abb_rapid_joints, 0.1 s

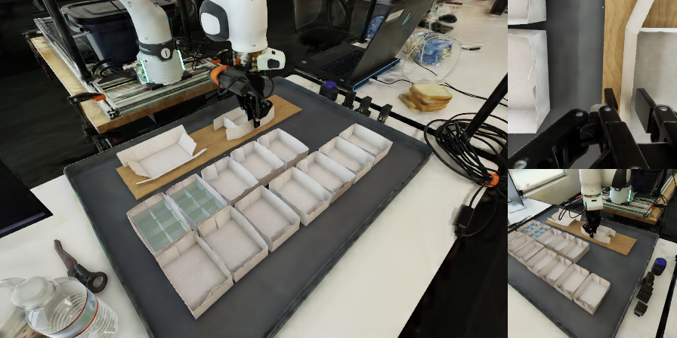R joints 9 16 -2 -148 0 169 -82, 451 58 28, 7 0 -100, -100 0 -7, 26. Camera 919 -362 469, -52 47 -72, 66 75 1
MoveAbsJ [9.2,15.7,-1.8,-148.4,0.2,169.4,-82.4], vmax, fine, tool0;
g_MoveTo 25.6;

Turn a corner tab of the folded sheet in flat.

MoveAbsJ [9.2,14.5,-1.9,-148.5,0.2,168.2,-82.4], vmax, fine, tool0;
g_MoveTo 25.9;
